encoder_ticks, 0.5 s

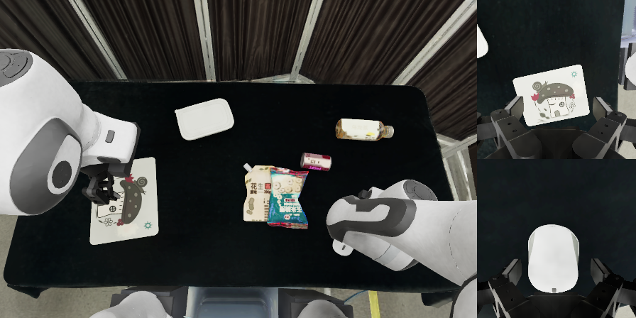R joints 17 3 -35 -171 10 162 -49, 242 -338 18, -19 8 -98, -40 -92 0, 85. L joints 0 -40 0 -154 0 112 46, 321 252 302, -4 1 -100, -100 2 4, 85. Camera 159 -7 853, 36 1 -93, 5 -100 1
2244,2088,1655,106,2164,3886,1493,85,2047,1590,2047,294,2053,3318,2572,85

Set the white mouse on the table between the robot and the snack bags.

2243,2098,1670,117,2178,3881,1492,85,2047,1590,2047,294,2053,3318,2572,85
